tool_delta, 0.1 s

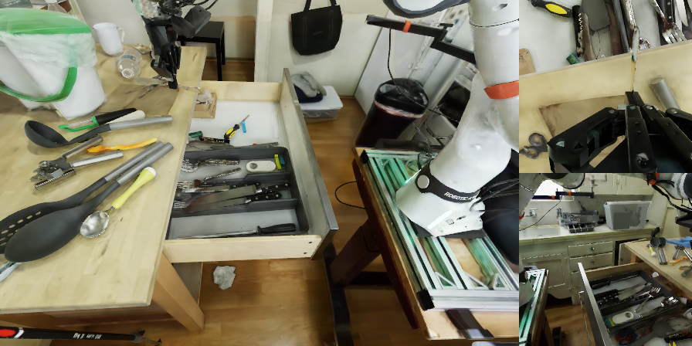R -225 327 610, -3 100 1, -16 1 -99, 3. Camera 419, 4 75 66, 100 -5 0

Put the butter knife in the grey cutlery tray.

R510512499500500499498
